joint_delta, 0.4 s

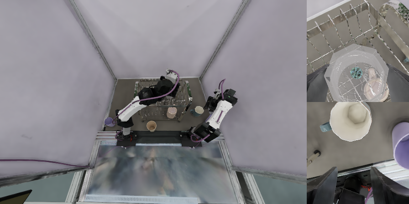R joints -41 71 80 -81 -14 -16, 182 -417 227, 38 0 -92, -36 -92 -15, 46. L joints -70 108 145 -60 -35 -14, 245 -86 449, 80 -50 -33, -53 -85 0, 73. Camera -165 14 960, 50 3 -87, 1 -100 -3

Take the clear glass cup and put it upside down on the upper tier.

R477530392565654416501 L496505507502471499459
